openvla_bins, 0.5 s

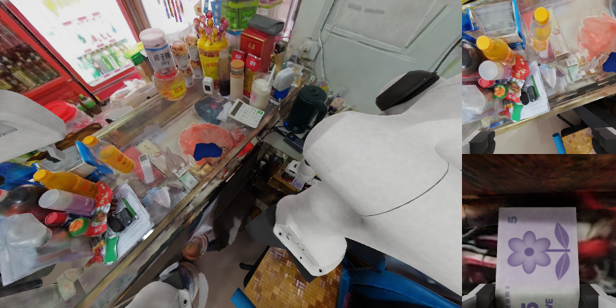R 419 152 911, 19 44 88, -80 -45 40, 63. L -355 23 259, 1 49 87, 86 -45 24, 78. Camera 600, 0 -48 -88

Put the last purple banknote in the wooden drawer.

128 128 128 129 128 128 255 128 128 128 128 128 128 255
